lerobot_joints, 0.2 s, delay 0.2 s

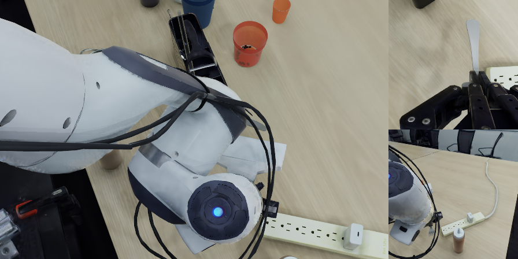R joints 3 13 -3 -141 59 161 66, 517 -6 110, 26 26 -93, 83 -55 8, 7. Camera 351 -242 998, 13 40 -91, 95 -31 0
{"j1.pos": 2.6, "j2.pos": 13.3, "j3.pos": -3.1, "j4.pos": -140.8, "j5.pos": 58.6, "j6.pos": 161.2, "j7.pos": 65.9, "grip.pos": 8}

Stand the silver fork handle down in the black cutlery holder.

{"j1.pos": 10.3, "j2.pos": 2.7, "j3.pos": -9.8, "j4.pos": -141.0, "j5.pos": 16.8, "j6.pos": 149.3, "j7.pos": 102.8, "grip.pos": 0}
